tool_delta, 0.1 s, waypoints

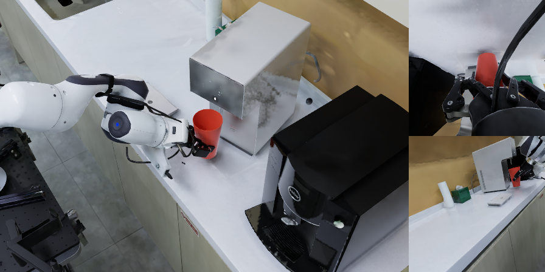R 2 1117 931, 65 65 39, -52 0 85, 71. Camera 1193, 0 76 65, 100 0 0

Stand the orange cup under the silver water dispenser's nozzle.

R484474527499499499479
